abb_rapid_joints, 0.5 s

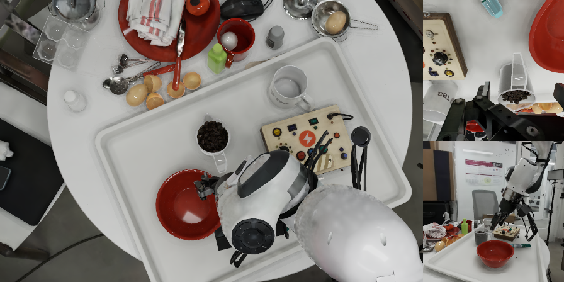R joints -18 34 11 -124 -130 172 125, 542 9 122, 45 -5 -89, 10 99 -1, 83. Camera 406 96 1305, 17 -7 -98, -34 -94 0
MoveAbsJ [-17.8,34.0,11.5,-124.4,-129.5,172.3,124.7], vmax, fine, tool0;
g_MoveTo 83.2;

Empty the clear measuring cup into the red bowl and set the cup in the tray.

MoveAbsJ [-18.7,34.5,12.4,-123.6,-130.3,171.8,125.5], vmax, fine, tool0;
